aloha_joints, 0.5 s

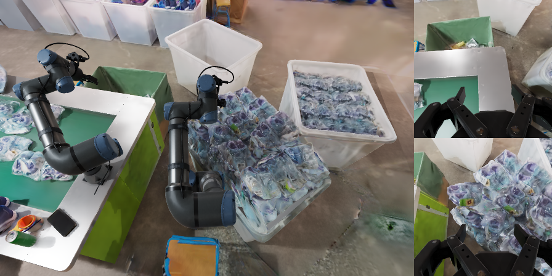R joints -73 -53 -112 -76 82 15, 372 -373 419, 49 0 -87, -3 -100 -1, 88. L joints -45 -53 -110 -84 70 41, 374 368 438, 52 3 -86, 0 -100 -4, 88. Camera -433 -527 1234, 57 13 -81, 23 -97 0
[-0.778, -0.919, -1.912, -1.459, 1.221, 0.710, 1.00, -1.280, -0.926, -1.960, -1.327, 1.430, 0.268, 1.00]

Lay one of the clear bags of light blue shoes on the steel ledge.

[-0.533, -0.904, -1.918, -1.596, 1.135, 1.012, 0.62, -1.280, -0.926, -1.960, -1.327, 1.430, 0.268, 1.00]
